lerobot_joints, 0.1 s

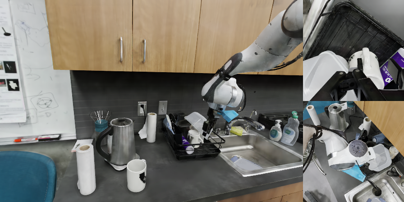R joints -25 12 0 -130 17 150 -50, 525 -221 159, 18 7 -98, -19 98 4, 46. Camera 65 506 549, 79 -55 -25, -56 -82 4
{"j1.pos": -24.6, "j2.pos": 12.5, "j3.pos": 0.3, "j4.pos": -130.0, "j5.pos": 17.3, "j6.pos": 149.7, "j7.pos": -49.9, "grip.pos": 52}

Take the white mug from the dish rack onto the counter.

{"j1.pos": -24.5, "j2.pos": 12.5, "j3.pos": 0.2, "j4.pos": -130.3, "j5.pos": 16.8, "j6.pos": 151.0, "j7.pos": -49.8, "grip.pos": 52}
